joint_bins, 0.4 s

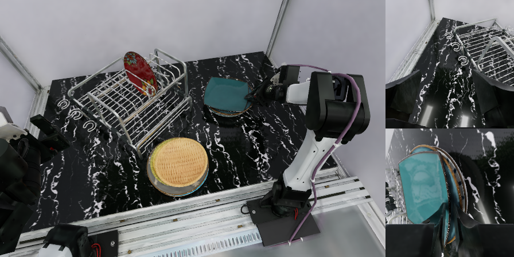R joints -19 104 54 8 -27 34, 434 -354 60, 77 21 -61, -34 -67 -66, 9. L joints -19 26 41 -25 -34 -12, 230 324 281, 95 26 -15, 28 -95 10, 87. Camera -120 2 716, 56 -11 -82, -20 -98 0

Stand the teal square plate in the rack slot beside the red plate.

148 112 181 48 170 113 0 128 128 128 128 128 128 255
